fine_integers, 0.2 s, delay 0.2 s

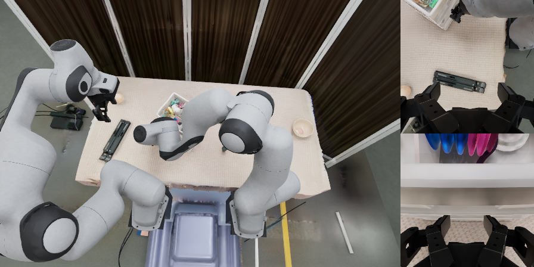R 313 169 93, 40 -25 -88, -53 -85 0, 53. L 281 392 377, -3 -6 -100, -100 0 3, 85. Camera -175 -2 1119, 46 2 -89, 6 -100 1
31313,16908,9288,28085,-8078,7068,5292,28092,39216,37659,21731,-21772,313,8499

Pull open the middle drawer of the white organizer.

28387,18743,9356,28390,-8153,6324,5556,28089,39197,37679,21736,-21772,304,8500
